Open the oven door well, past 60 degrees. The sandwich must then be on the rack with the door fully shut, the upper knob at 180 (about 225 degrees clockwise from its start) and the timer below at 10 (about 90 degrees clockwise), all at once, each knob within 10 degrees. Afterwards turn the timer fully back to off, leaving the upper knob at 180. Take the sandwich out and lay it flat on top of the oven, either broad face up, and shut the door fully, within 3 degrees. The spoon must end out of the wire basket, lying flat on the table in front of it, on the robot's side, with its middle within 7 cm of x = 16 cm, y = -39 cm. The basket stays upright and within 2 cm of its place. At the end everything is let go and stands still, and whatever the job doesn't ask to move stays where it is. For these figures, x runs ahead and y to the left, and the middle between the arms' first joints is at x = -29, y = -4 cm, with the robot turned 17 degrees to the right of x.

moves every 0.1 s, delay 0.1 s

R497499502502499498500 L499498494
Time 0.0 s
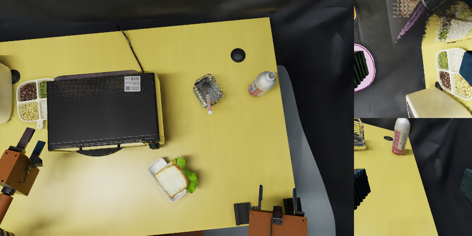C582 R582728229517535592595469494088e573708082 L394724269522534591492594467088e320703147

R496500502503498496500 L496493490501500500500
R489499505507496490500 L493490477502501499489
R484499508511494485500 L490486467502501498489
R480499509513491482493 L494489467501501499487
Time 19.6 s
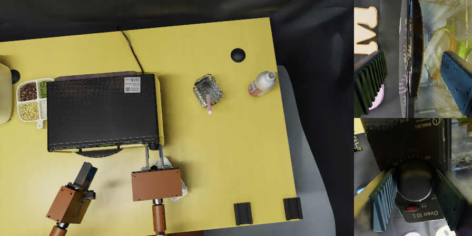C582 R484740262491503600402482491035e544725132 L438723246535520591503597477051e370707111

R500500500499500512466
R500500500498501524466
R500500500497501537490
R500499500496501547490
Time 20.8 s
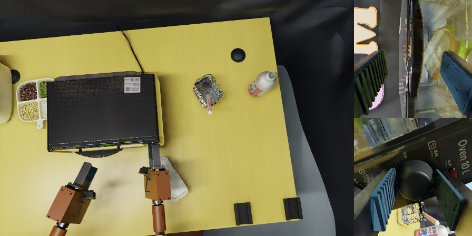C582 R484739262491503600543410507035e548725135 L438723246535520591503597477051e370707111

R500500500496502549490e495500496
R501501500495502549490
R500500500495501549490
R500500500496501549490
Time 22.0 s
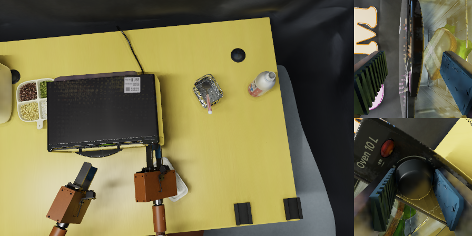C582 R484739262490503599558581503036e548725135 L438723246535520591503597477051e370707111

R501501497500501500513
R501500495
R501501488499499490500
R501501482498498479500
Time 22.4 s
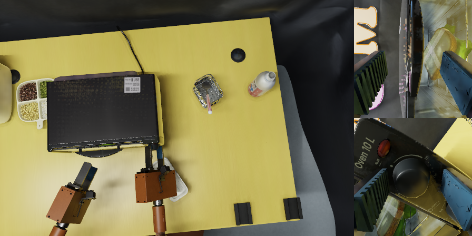C582 R484739260490503599563578503050e546725131 L438723246535520591503597477051e370707111

R502506484498498469500
R502512487498498461500
R501514490498497457500
R500516492498496455500
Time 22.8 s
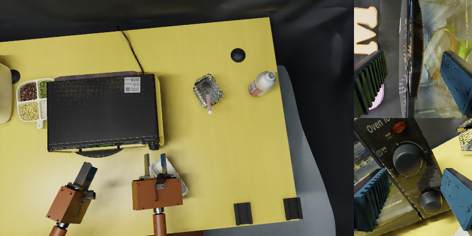C582 R485743254491511599592539504050e545724125 L438723246535520591503597477051e370707111

R500513495498497465500
R500509496499498476500
R500504498500499488500
hold
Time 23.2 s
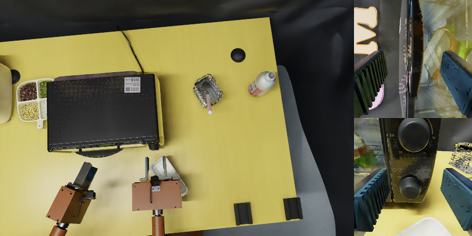C582 R485748252494516599599493507050e543724123 L438723246535520591503597477051e370707111

hold
hold
R499506503497500492500
R498512506494500484500
R496518509491501475500
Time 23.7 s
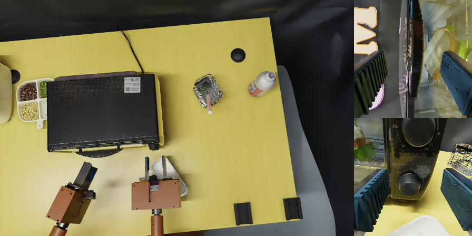C582 R485750253495520598598483508050e541724124 L438723246535520591503597477051e370707111

R495523512488502467500
R495515515493501479500
R496504517498500493500
R499501512499500497495
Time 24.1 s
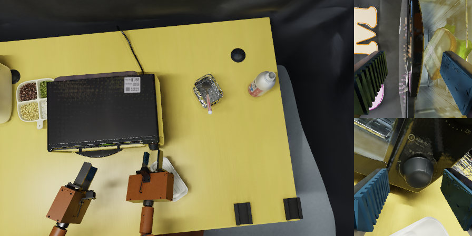C582 R483757258506531595587451511050e530722129 L438723246535520591503597477051e370707111

R500500507500500500495
R500500503500500501460
R500500501500500500460
R500500500500500503465
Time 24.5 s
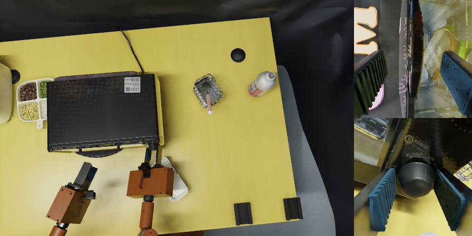C582 R483757261507532595586450510034e530722132 L438723246535520591503597477051e370707111

R500500500499500507470
R500500500498500521470
R501500500497500534470
R503500500496501538490
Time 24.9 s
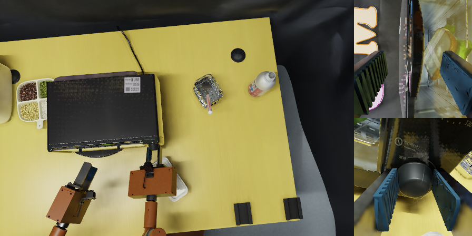C582 R484757261499535594595472511032e533723130 L438723246535520591503597477051e370707111

R503501500496500539490
R503501501498500528490
R503501501499500516490e508501496
R501501500499500507520e501500496
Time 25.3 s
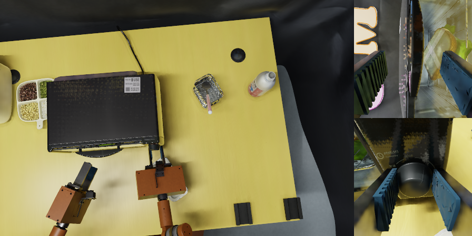C582 R484757261482534592597523511032e542724128 L438723246535520591503597477051e370707111

R501501500500500500520
R499500499501500487515
R500500498502500473500
R498499498503500462500
